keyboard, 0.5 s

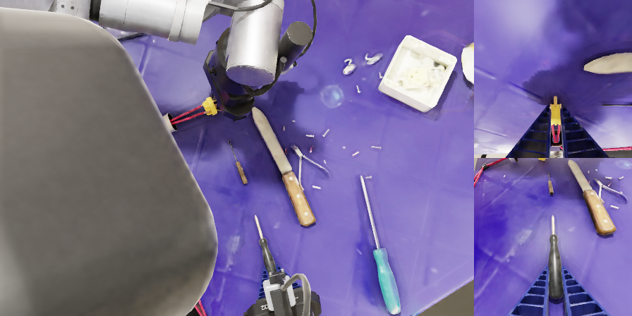R 60 1016 -37, -21 64 74, 96 0 27, 18. L -34 1011 261, -17 98 -7, 39 0 -92, 14. Camera 1028, 0 99 16, 100 0 0

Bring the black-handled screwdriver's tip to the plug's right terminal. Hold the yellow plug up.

R> r30 x18 L> a2 r34 w3 k2 q8 j5 x14
